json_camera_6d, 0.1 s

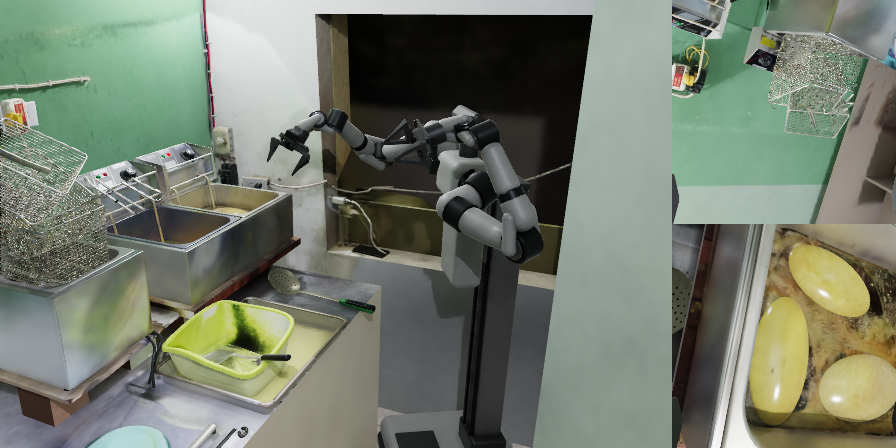R -177 -189 1924, -50 86 -10, -87 -49 6, 89. L 149 -191 1539, -94 35 1, 21 59 -78, 89. Camera 760, 0 -94 -34
{"right": {"position": [-0.177, -0.189, 1.924], "rotation": [-0.008, -0.116, -0.993, -0.869, -0.491, 0.065], "gripper": 0.089}, "left": {"position": [0.149, -0.191, 1.539], "rotation": [0.285, 0.726, 0.626, 0.211, 0.590, -0.779], "gripper": 0.089}}

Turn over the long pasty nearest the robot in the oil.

{"right": {"position": [-0.185, -0.180, 1.929], "rotation": [-0.042, -0.119, -0.992, -0.883, -0.460, 0.092], "gripper": 0.080}, "left": {"position": [0.149, -0.191, 1.539], "rotation": [0.285, 0.726, 0.626, 0.211, 0.590, -0.779], "gripper": 0.089}}
